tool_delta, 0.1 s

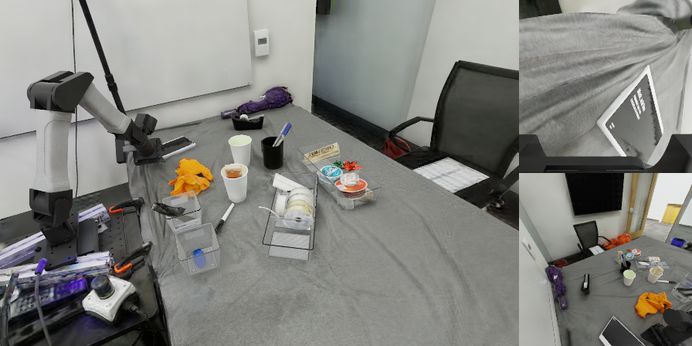R -424 582 1009, -17 74 65, -14 -67 73, 45. Camera 623, -3 56 83, 100 6 0

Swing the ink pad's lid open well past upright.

R496513492496499497501
